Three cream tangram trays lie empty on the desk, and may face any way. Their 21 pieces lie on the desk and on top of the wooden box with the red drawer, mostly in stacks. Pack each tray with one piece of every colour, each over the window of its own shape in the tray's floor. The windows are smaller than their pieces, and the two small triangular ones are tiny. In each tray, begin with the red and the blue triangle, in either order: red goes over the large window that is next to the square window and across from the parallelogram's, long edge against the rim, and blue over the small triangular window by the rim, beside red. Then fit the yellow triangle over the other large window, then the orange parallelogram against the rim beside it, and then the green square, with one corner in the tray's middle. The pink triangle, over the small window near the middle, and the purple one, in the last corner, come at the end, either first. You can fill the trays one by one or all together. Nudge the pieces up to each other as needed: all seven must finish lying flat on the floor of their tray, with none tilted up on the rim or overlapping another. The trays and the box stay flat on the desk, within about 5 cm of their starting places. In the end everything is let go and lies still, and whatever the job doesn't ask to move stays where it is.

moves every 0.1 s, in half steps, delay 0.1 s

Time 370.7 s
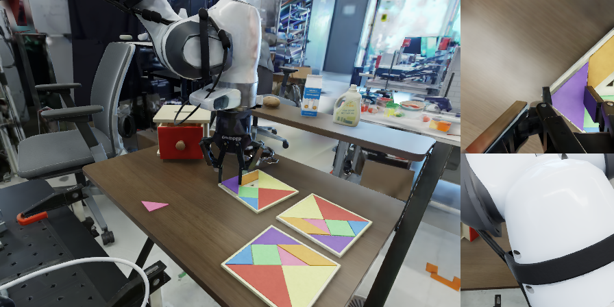C524 R504577382499600501599501489041e422440337

R504508502
R504508502
R504508502
R502506501
hold
hold
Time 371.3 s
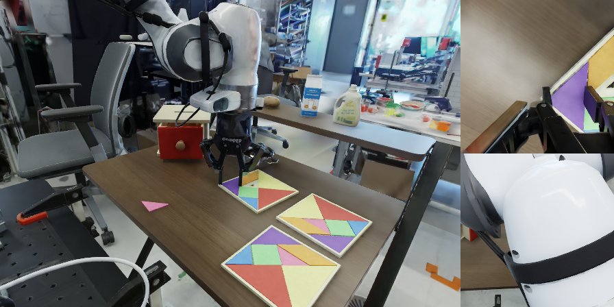C524 R504578382500600500599500487041e423441337

hold
hold
hold
R500498500500498500514
R500498500500498500508
R500498500500498500508
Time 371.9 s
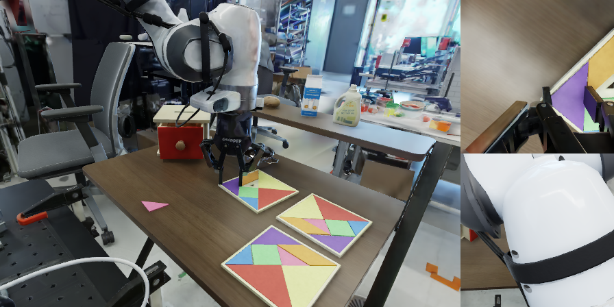C524 R504579383500600500599500487043e423441337

hold
hold
hold
hold
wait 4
R501498498500500500484
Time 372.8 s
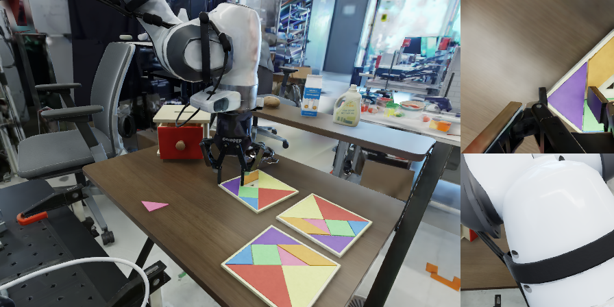C524 R504578383500600500599500488048e423441337

R501498498500500500484
R501498498500500500487
hold
hold
hold
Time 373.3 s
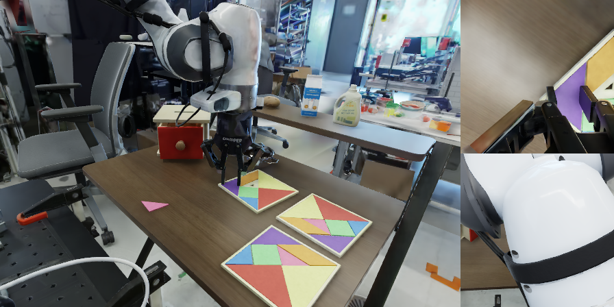C524 R504578383500600500599500488032e422441337

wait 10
R496490498
R498478499
R484466491500484500521
R468454484500466500521
R436454467499436502518
R411456454500414500509
R390466443500400500500
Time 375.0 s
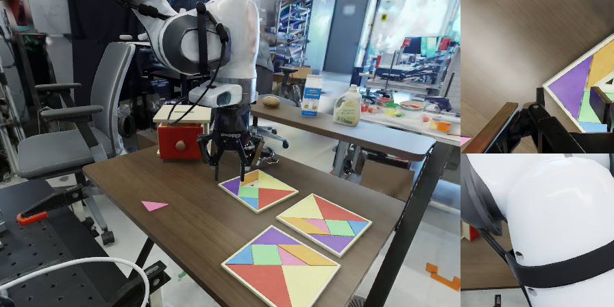C524 R502575380500600500600500508053e421437335

R375476436502392501500
R369480431502388501500
R368480429502386501500
R376480430504386502500
R384482436504386502500
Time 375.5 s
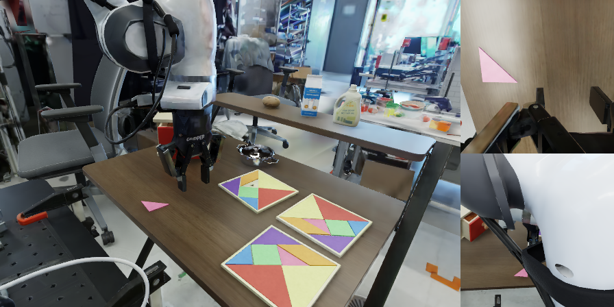C524 R482574369500600498571502570053e417424327

R404486445504400502500
R422490453504414502500
R448498469504438500500
R468504479504456500500
R484512491504474500500
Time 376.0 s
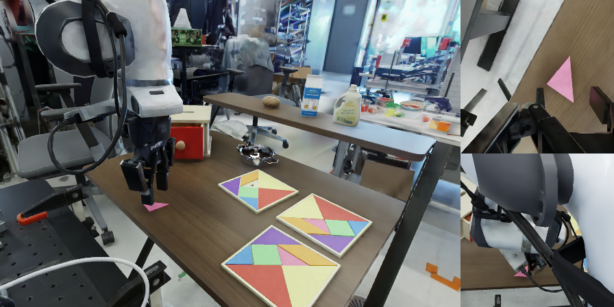C524 R466575360499600498523502597053e416417319

R495518498503486499500
R500520500503494499500
R503522503
R503522503
R505522504
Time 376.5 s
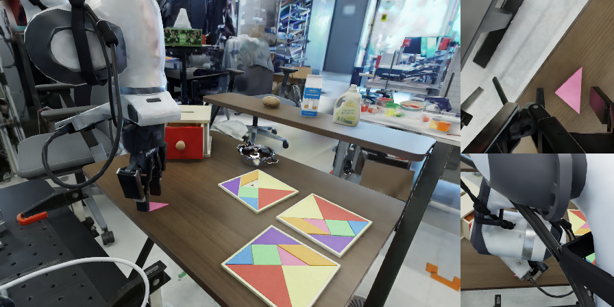C524 R464577358499600499514501599053e418417319

R506516507
R506512507
R507510510
R507508510
R507508510
R507508510
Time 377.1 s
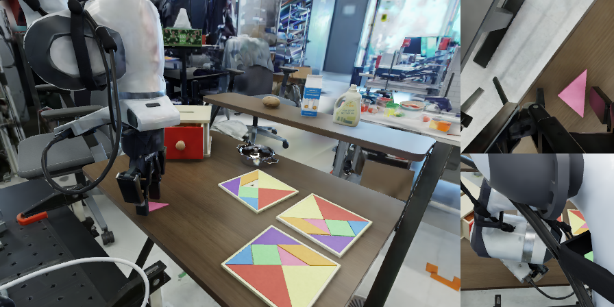C524 R464578358499600499514501599053e419418320

R505508509
R506506507
R504504506
R504502506
hold
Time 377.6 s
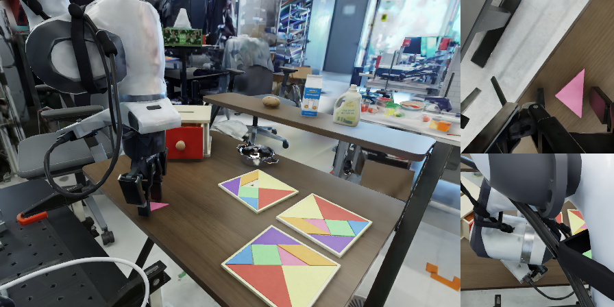C524 R465579358499600500514500599053e420419320

hold
hold
hold
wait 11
R498500499500500500460
R498500499500500500460
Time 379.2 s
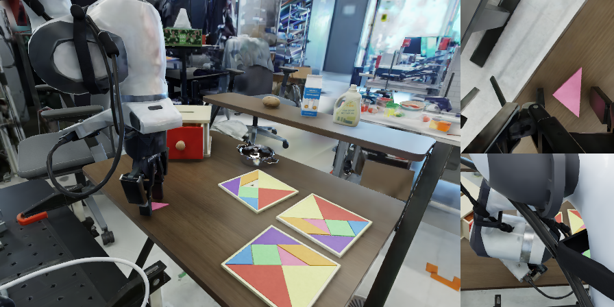C524 R465580359499600500514500599052e420419321

R498500499500500500460
R498500499500500500460
R498500499500500500469
R498500499500500500472
R498500499500500500472
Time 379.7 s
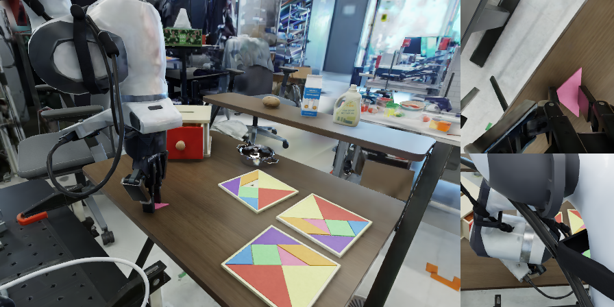C524 R465580359499600500514500599028e420419320

R498500499500500500471
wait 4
R498488499
R498478499
R516458507500490500490
R533440514500482500490
R572440530499464502490
R606448547499452502490
R638464559497444501490
R660482564497440501490
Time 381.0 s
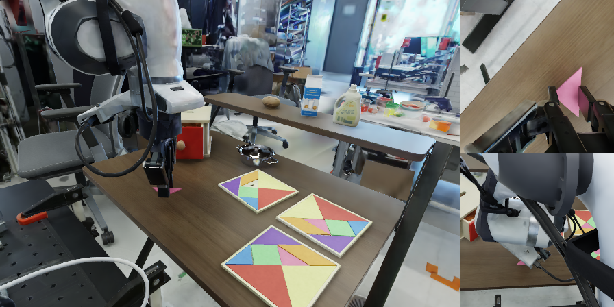C524 R473572364500600501497499600028e421417318

R672498565496438500490
R675514570496438500490
R660524568494438499490
R646528566494436499490
R621532558494444499490
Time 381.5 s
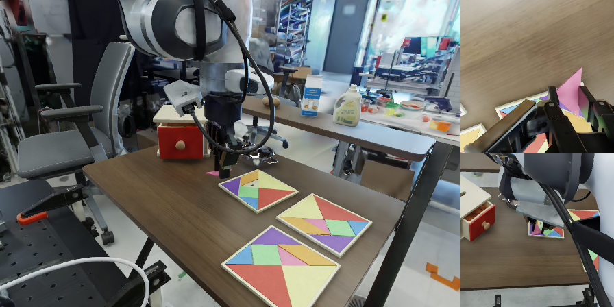C524 R501568375500600502460498592028e432425319

R605532550496452500490
R576534536496464500490
R555534524496474500490
R537532514494484499490
R525530509494490499490
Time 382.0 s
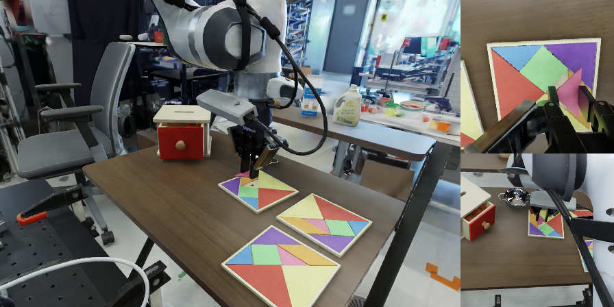C524 R514572381499600502439498579028e441435322

R519524506496494498490
R518518504496494498490
R519512502
R519508502
R519506502
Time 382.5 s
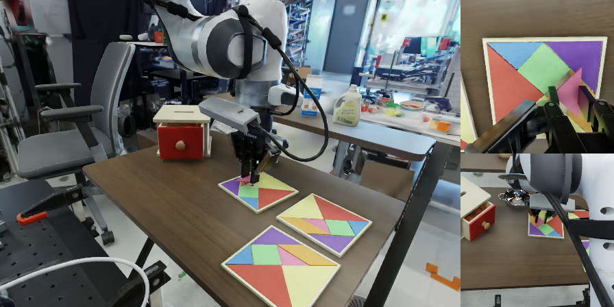C524 R515576382499600501437499577028e442439323

R519506502
R517506501
R511506500
R504504500
hold
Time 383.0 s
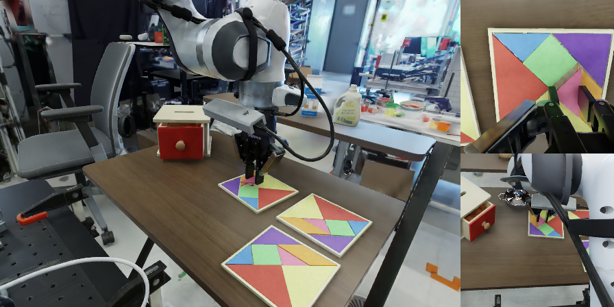C524 R517576382500600500435500576028e443440323

hold
R496496500
R496496498
R496498498
R497498497
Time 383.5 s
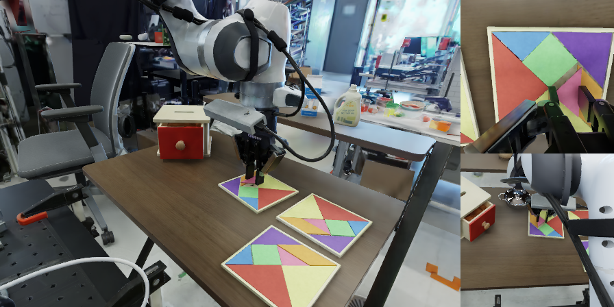C524 R517577383500600500435500576028e444441324

R499498497
hold
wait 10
R497502497500504500490
R496508494
R496510494
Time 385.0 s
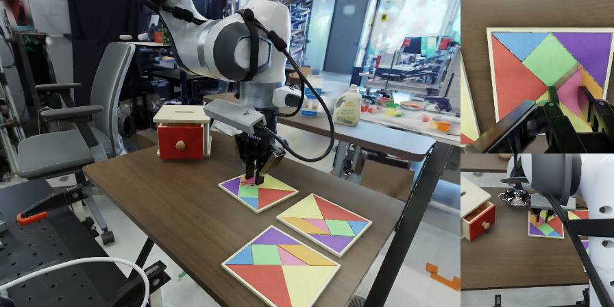C524 R517577383500600500436500577028e444441324

R496512494
R499510497
R501508498
R502506501
R502506501
R502506501
R502506501
R502506501
R504504502
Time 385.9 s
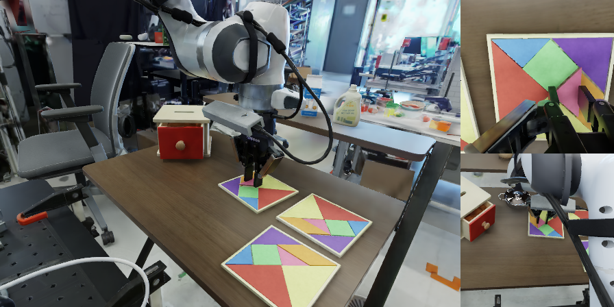C524 R517578382499600499437500577028e444441324

R503504503
R505504504
R503504503
R501504503
hold
hold
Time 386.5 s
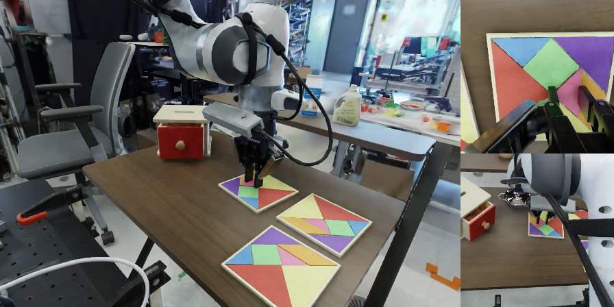C524 R517578382500600499437500577028e444441324

hold
hold
hold
R500498500500500500514
R500498500500500500508
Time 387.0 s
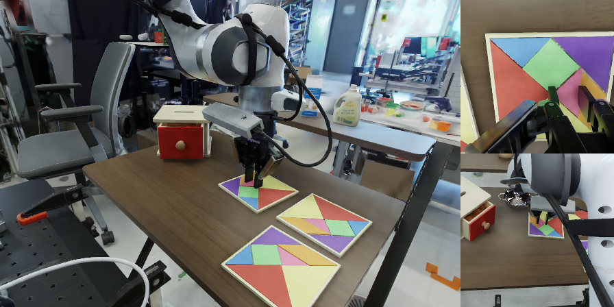C524 R517578382500600500437500578028e444441324

R500498500500500500508
hold
hold
hold
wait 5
R499498502500500500484
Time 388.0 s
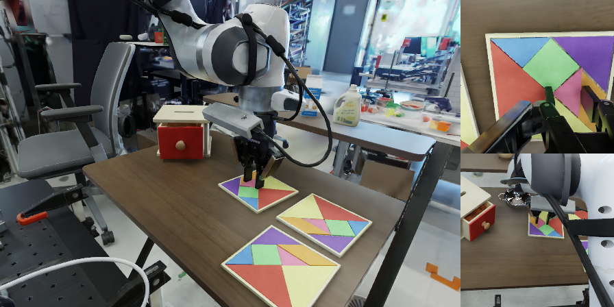C524 R517578382500600500437500578036e444441324

R499498502500500500484
R500498500500500500487
hold
hold
hold
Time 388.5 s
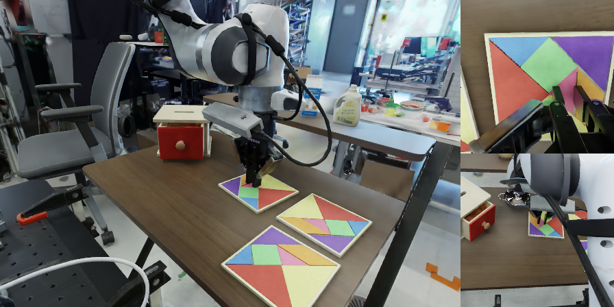C524 R517578382500600500437500578019e444441324

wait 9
R500488500
R500478500
R501450498499500502540
R498428495499500502540
R501394483497500503540
R503368473497500503540
R503364462495498502540
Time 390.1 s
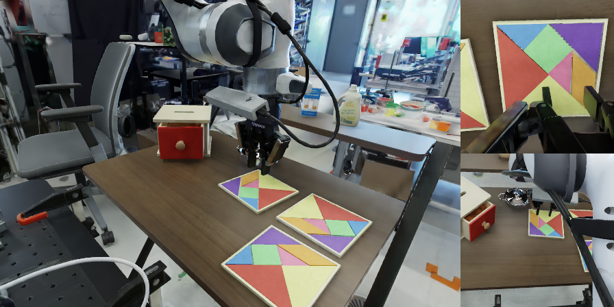C524 R520568383501600502438499578045e442436322

R503370458494498504538
R500396456494496504529
R498420460494496504520
R495452467495496502511
R492474473495496502500
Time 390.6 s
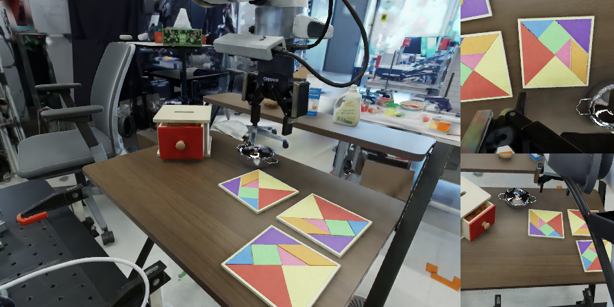C524 R523545379501600502439499579087e438425315

R491492476495496502500
R491500481492496503500
R493502482493496501500
R494500484495496502500
R494500484495496502500
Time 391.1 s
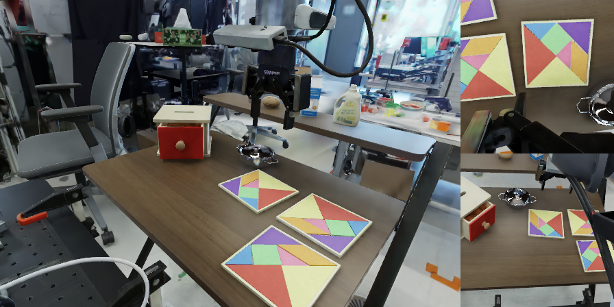C524 R523543378500600502439499579088e437423314

R494500484495496502500
R495500487
R498498490
R498498495
hold
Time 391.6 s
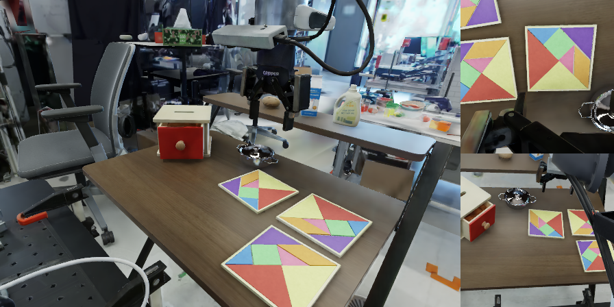C524 R522543377500600499437500578088e437423313

hold
hold
hold
hold
hold
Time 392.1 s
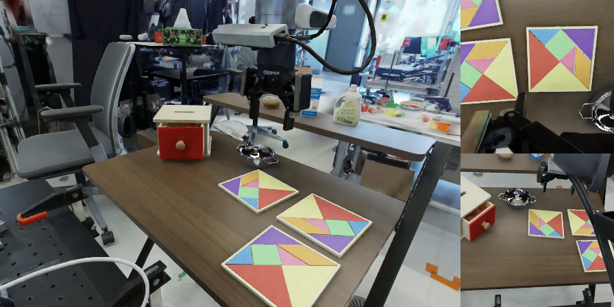C524 R522543376500600499437500578088e437423313

hold
hold
hold
hold
hold
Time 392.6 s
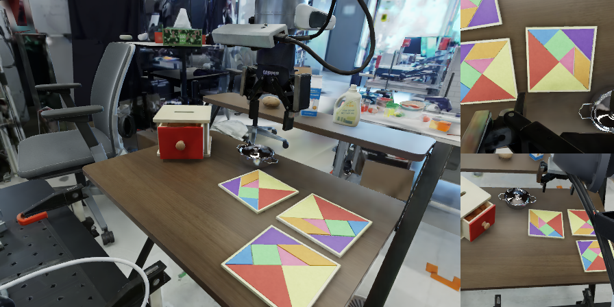C524 R522543376499600499437500578088e437423313

hold
hold
hold
hold
